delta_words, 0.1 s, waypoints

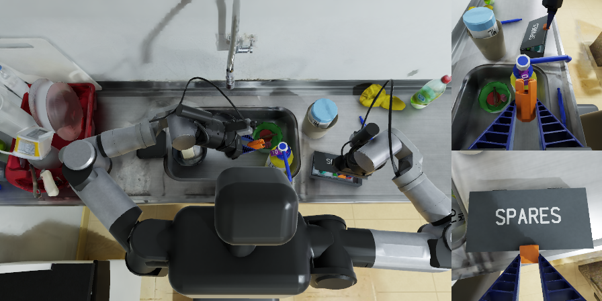R 408 1002 262, 2 100 9, 98 0 -21, 26. L 91 914 339, 81 59 2, 3 0 -100, 28. Camera 1218, 0 94 33, 100 0 0

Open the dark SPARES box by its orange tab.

R right 5 up 28 away 26 tipaway 4 tipright 1 close 7 L near 1 tipaway 0 close 28
